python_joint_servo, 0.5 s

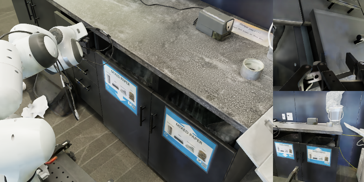R joints 57 79 -23 -62 1 194 40, 662 628 -71, 67 49 -56, -46 86 21, 42. Camera -28 -452 752, 51 50 -70, 70 -72 0
arm.servo_j([0.986, 1.380, -0.402, -1.087, 0.024, 3.382, 0.691])
arm.gripper.move(0.042)

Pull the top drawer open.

arm.servo_j([1.060, 1.235, -0.336, -1.367, -0.061, 3.524, 0.661])
